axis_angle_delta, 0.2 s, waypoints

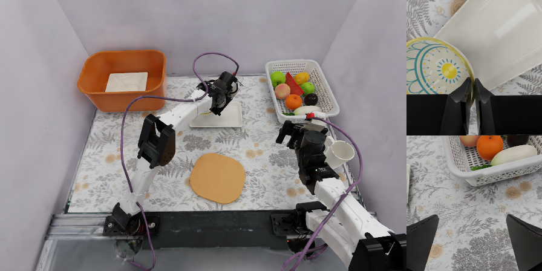R 310 -309 143, 94 -15 -30, -19 -98 -9, 91. L 465 -11 95, 56 -12 -82, -61 -73 -31, 5. Camera -128 24 852, 52 2 -86, 0 -100 -2

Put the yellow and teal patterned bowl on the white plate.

right position: 0.0 0.0 0.0
left position: -0.1 -0.1 -0.5; rotation: -0.51 -0.49 0.71 0.6; gripper: 0.0
